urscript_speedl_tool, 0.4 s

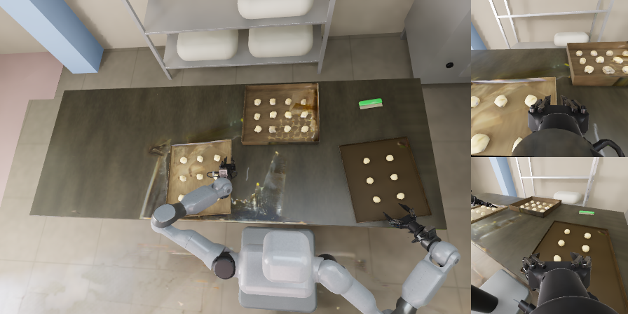R 555 1570 266, -38 59 72, 89 1 46, 89. L -274 1669 610, 0 59 81, 100 1 -1, 31. Camera 1725, -13 93 34, 99 14 0

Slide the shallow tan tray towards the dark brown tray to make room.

speedl(in_tool([0.000, 0.000, 0.000, 0.00, 0.00, 0.00]), a=5) # right
rq_move(0) # right
speedl(in_tool([-0.045, 0.005, 0.033, 0.02, 0.01, -0.05]), a=5) # left
rq_move(169) # left
